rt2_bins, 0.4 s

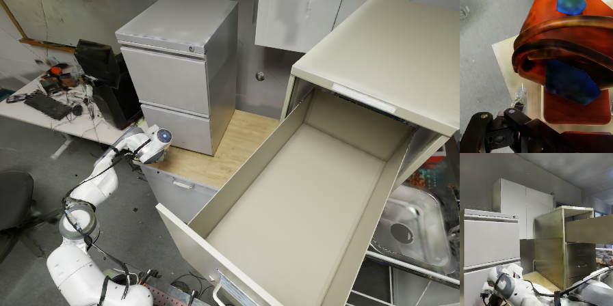R 711 393 64, 19 53 -82, 94 -34 0, 82. Camera 96 -345 1110, 58 25 -77, 40 -92 0

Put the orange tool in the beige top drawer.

0 127 128 128 128 128 128 0
